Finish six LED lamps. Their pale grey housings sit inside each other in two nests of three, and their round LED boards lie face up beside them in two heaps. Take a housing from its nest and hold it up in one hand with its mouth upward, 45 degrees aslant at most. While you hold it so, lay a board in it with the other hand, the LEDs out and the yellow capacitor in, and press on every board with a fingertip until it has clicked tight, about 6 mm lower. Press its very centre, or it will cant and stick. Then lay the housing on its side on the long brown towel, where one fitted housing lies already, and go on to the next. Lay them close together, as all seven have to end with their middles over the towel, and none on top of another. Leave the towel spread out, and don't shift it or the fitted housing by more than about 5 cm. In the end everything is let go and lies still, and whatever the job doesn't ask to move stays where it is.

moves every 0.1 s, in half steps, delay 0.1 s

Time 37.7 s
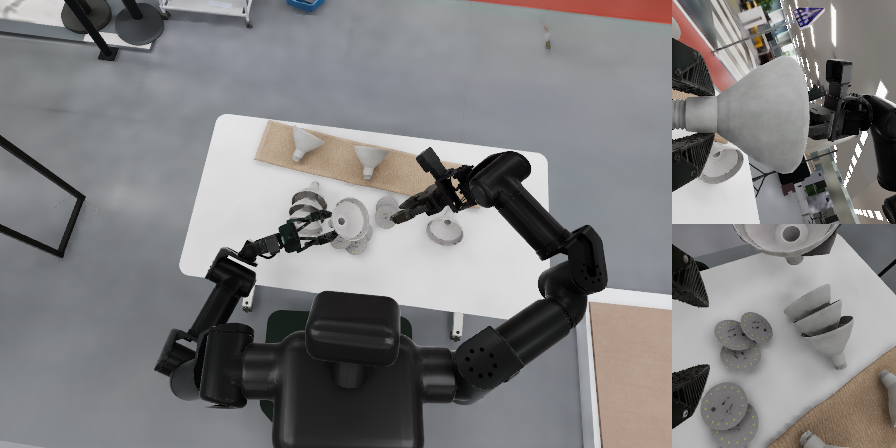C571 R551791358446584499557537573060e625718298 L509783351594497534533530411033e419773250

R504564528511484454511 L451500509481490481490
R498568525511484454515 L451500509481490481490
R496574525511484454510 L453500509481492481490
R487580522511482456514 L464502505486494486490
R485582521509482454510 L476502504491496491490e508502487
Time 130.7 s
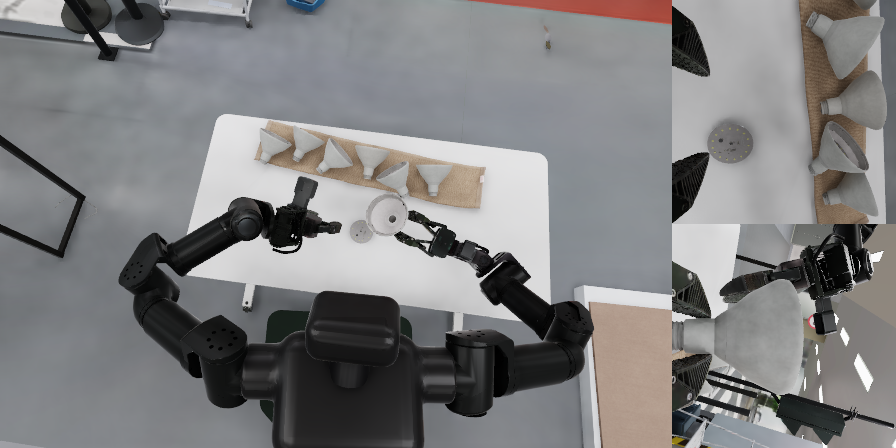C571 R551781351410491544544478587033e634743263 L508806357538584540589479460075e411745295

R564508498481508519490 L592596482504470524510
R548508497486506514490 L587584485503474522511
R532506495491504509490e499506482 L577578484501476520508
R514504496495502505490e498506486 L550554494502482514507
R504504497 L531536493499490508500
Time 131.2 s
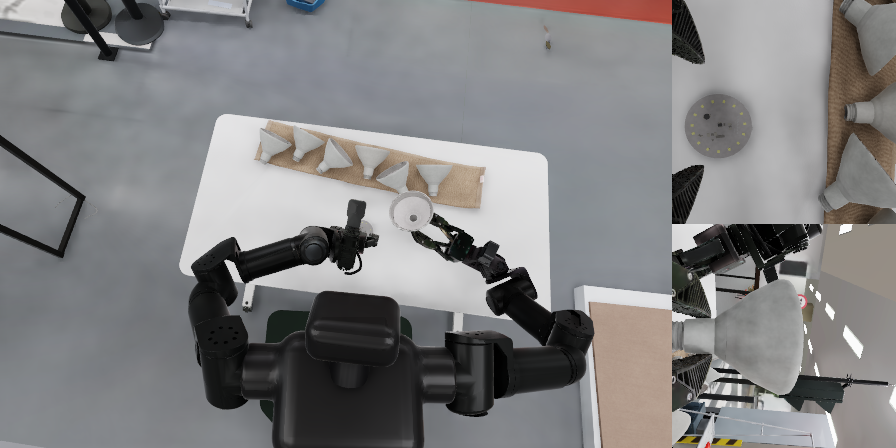C571 R562782351414486549550493586033e635744260 L527825354512587548598497481090e436761300

R499502496 L510518498501496504500
L504508497
L500504498
hold
hold
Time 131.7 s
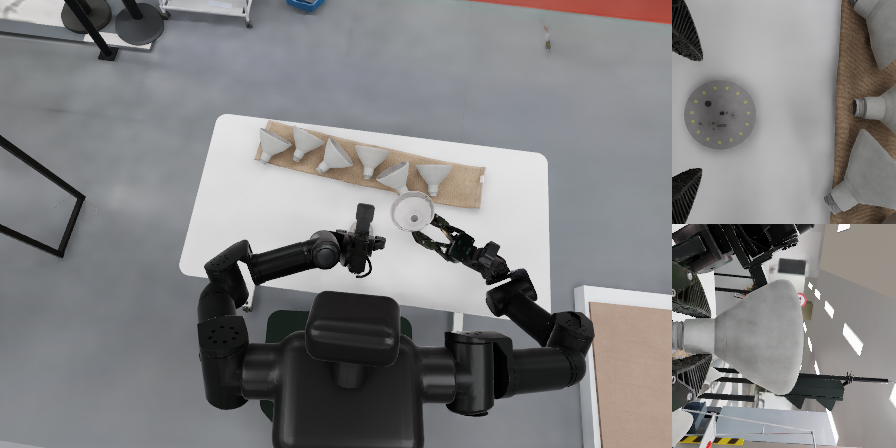C571 R562782351414486549550493586033e635744259 L528827354509587548599499483092e443764299

L501512504500494500500
L502522510500488500500
L505542517500482500500
L506554525500478502500
L503548520498488502500
L502536514
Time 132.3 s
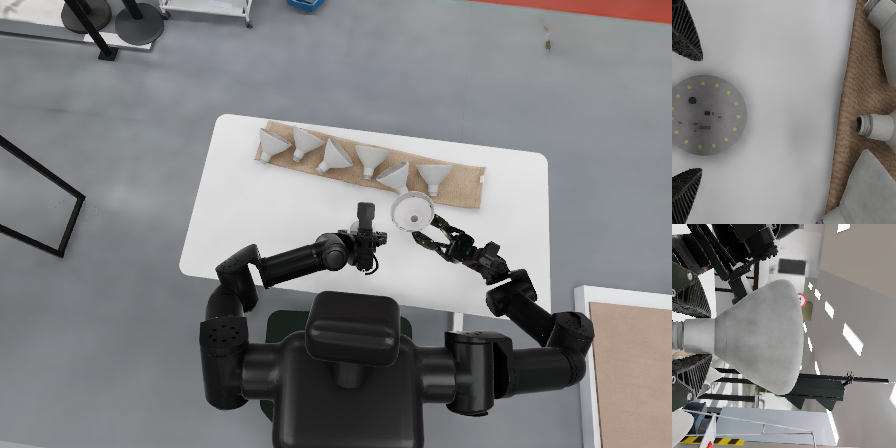C571 R562782351414486549550493586033e635744259 L530836359503587549600499496092e448766298

L498518510500500500474
L500504502500500500474
L500500500500500500478
L500500500500500500489
L500500500500500500490
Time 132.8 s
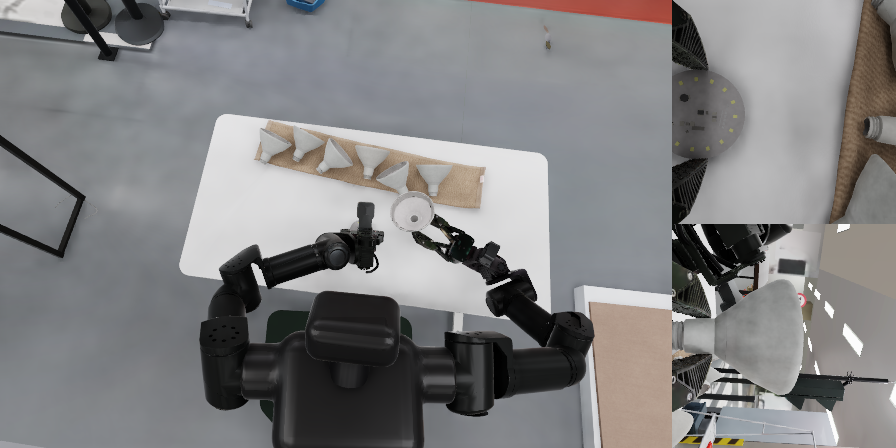C571 R562782351414486549550493586033e635744259 L529838360502587549600499496077e449765298

L500500500500500500490
L500500500500500500490
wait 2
L500486498
L499472494
L499442492500504500490
L495418491500508500490e469474523
L486404500502528498490e439452536
L473404506502546498490
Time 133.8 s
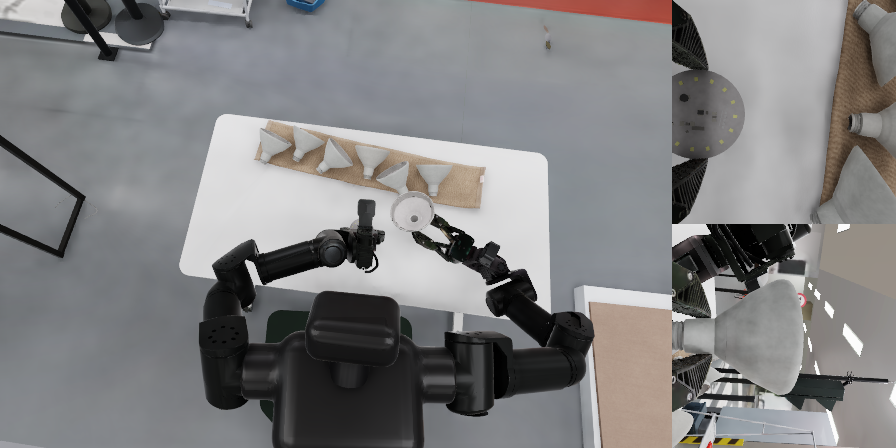C571 R562782351414486549550493586033e635744259 L528823357508587548599499486077e442760302

L461404512502550498490
L468402515501552496490
L466404515502552498490
L464404516504552497490
R488500502 L466404515502552498490
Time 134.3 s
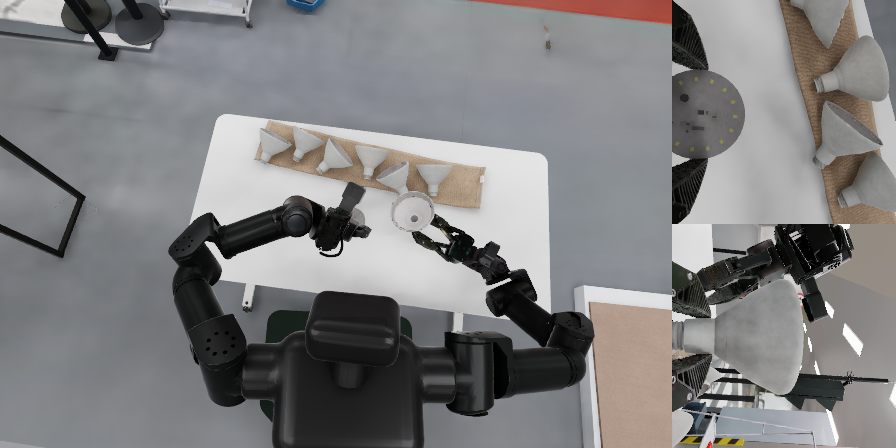C571 R562782351414486549550493586033e635744259 L520801358532587538581496441077e425741310

R476500502 L462404516502552498490
R456498501 L462404518504550497490
R442498503 L458406518504550499490
R435496500 L464406518504550499490
R436496502 L462404518504550497490
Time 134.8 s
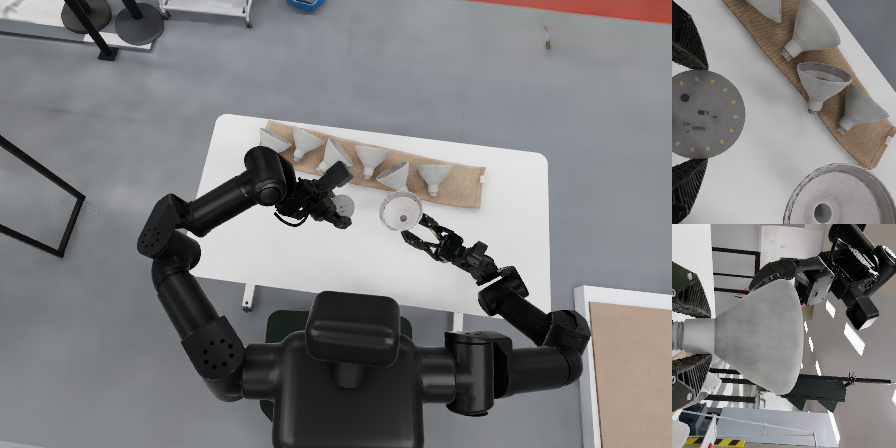C571 R550783351414486549550493586033e633747260 L512777360549586517541494409077e418721313

R436496502 L481408507502554498490e476398500
R436496502 L496410499502560500490e486392502
R449496500 L544430481504562501490e523418521
R464496499 L582454469505558503490e560450535
R482498501 L600486467502538502490
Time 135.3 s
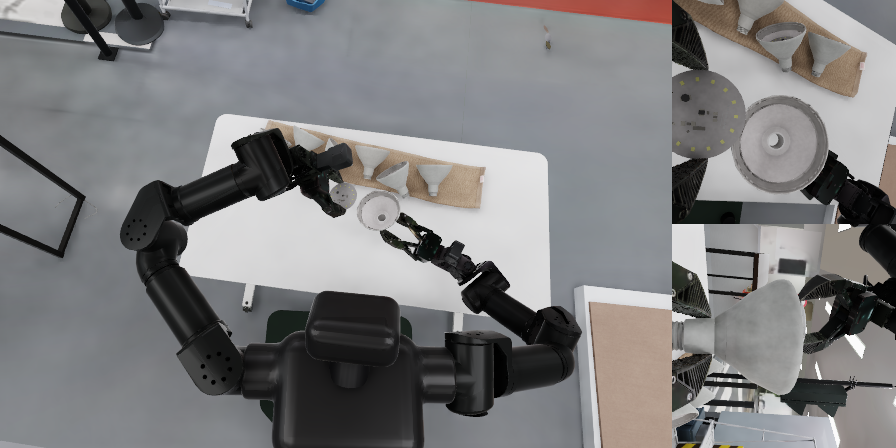C571 R538783351414486549550493586033e631749262 L520762356553585495499495400077e420708316

R492496501 L595504471500524500490
L566504480500516500490
L541502488500510500490
L516500498
L506500499
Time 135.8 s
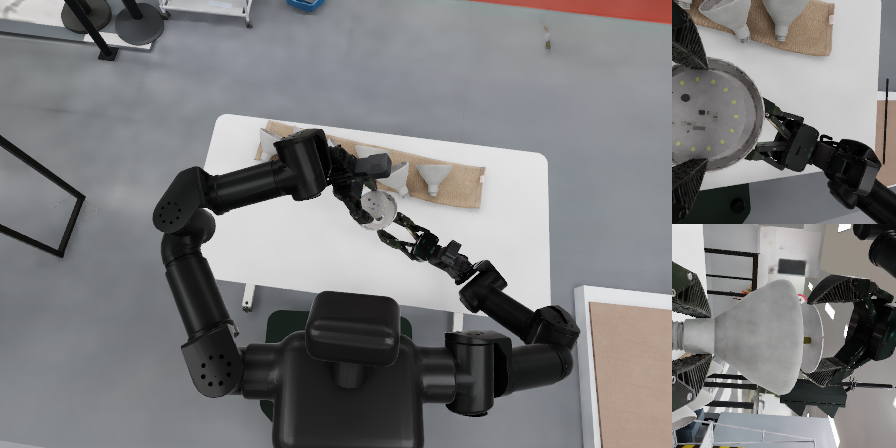C571 R537782351414486549550493586033e631750262 L536763352552585488486495401077e432706322

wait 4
L504506499
L506512497498500502490
L509522495
L512530496496500503490
L508528497
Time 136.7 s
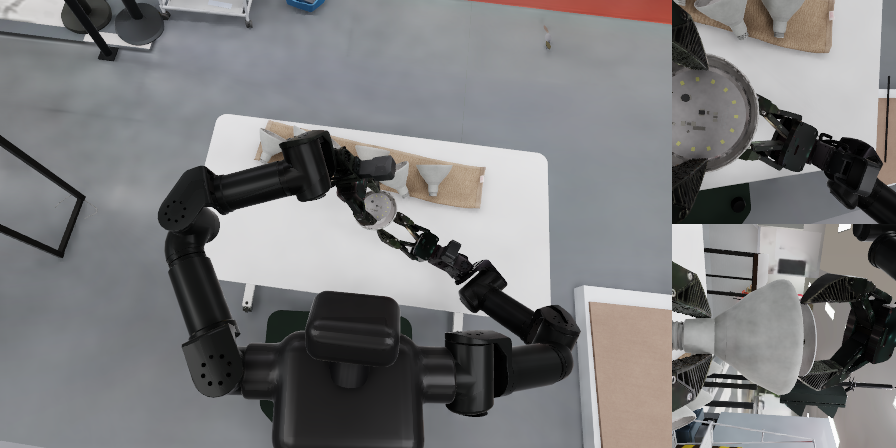C571 R537782352414486549550493586033e631750262 L537766351551585487486493401077e434707323

L506520497
L502510500500500500514
L500504500500500500508
L500502500500500500506
hold
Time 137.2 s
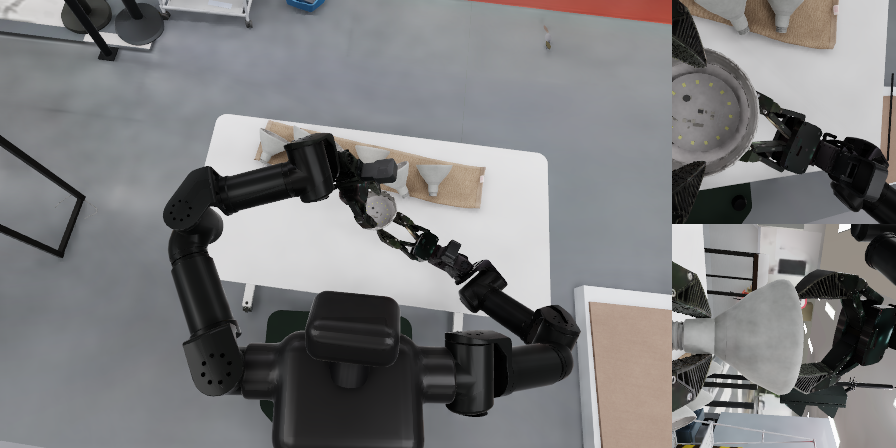C571 R537782351414486549550493586033e631750262 L538768351550585486486493401084e436709323

hold
hold
hold
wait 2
L496490503
L494480503
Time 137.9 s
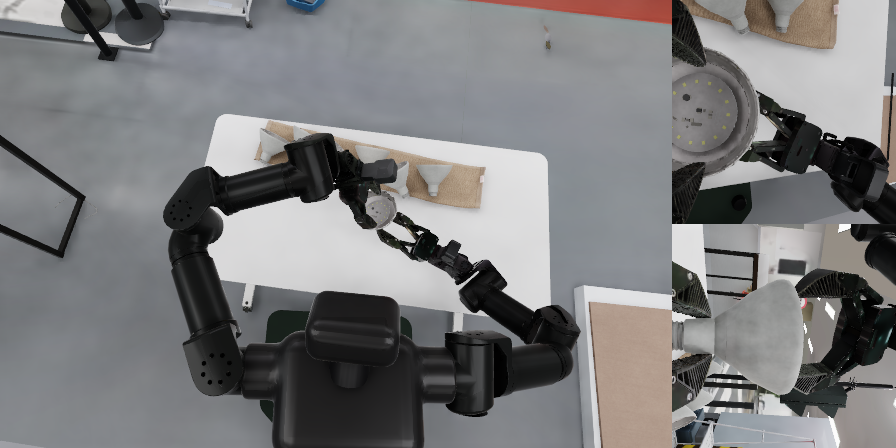C571 R537782351414486549550493586033e631750262 L538768351550585486486492401084e437707323

L487468506504500512485
L479462507505500521484
L481460507508502527470
L477466510506502529477
L485476506505502521479
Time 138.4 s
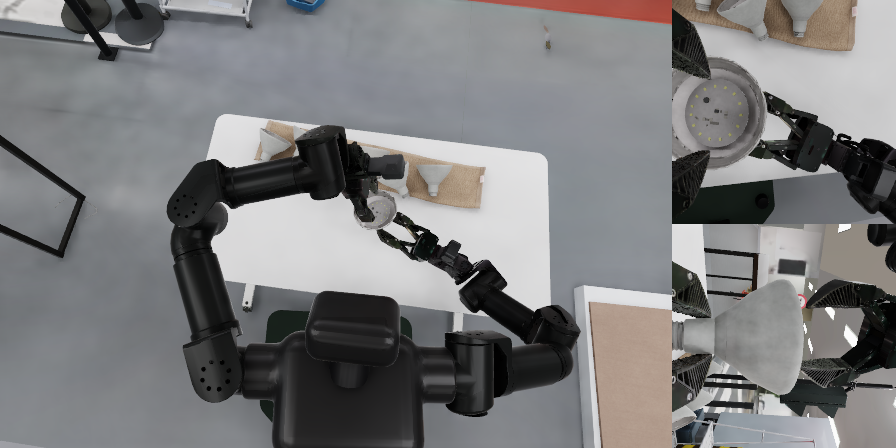C571 R537782351414486549550493586033e631750262 L533761352534593489486493401057e442697324

L489484508506500513488
L492494503501498506493
L498496500
hold
hold
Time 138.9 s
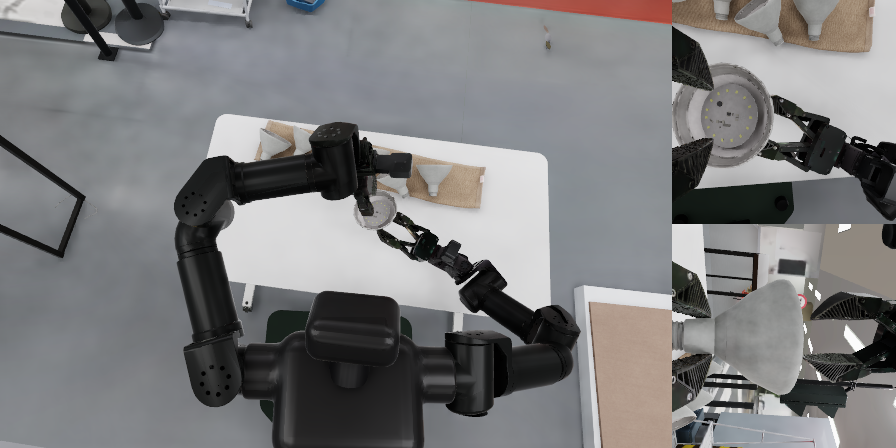C571 R537782351414486549550493586033e631750262 L532759353529595491486495401046e446692324

hold
L502510498498500500476
L506520497498500500476
L510534497498502498460
L512540496498502498471
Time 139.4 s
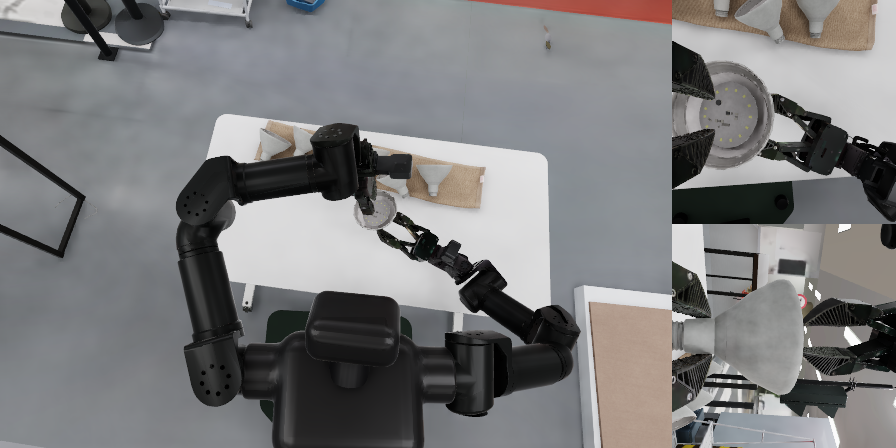C571 R537782351414486549550493586033e631750262 L533762352529595490486494401017e446694324

L510542497500500500484
L512538496
L510530497
L508524497
L506520499
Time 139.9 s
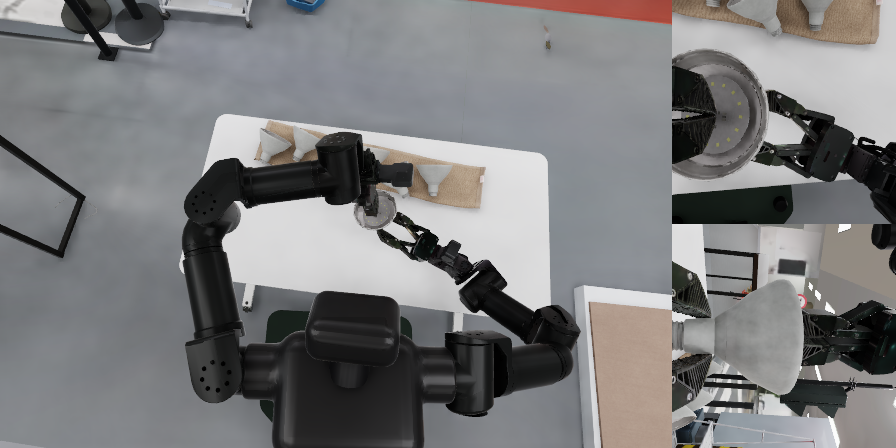C571 R537782351414486549550493586033e631750262 L535770352529595490486494401000e448699325

L506520499
L504522499
L504524497e502502500
R498492498 L503522495e502500500
R495488497 L503520495
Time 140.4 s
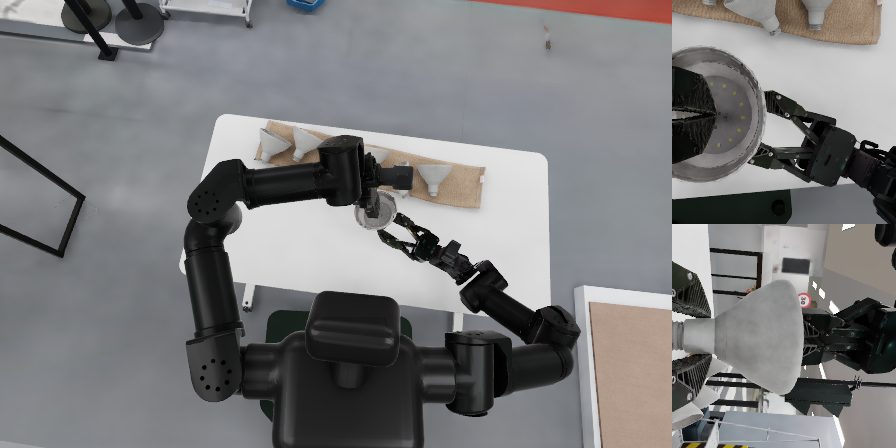C571 R538784352414488550550494586033e631750262 L536773352530595490486494401000e448700325

R496486499 L503518495
R494486499 L501516496
R493484497 L499506496
R493484497 L495498497
R494484499 L490472500498502500514
R496488499 L484452502498500500505
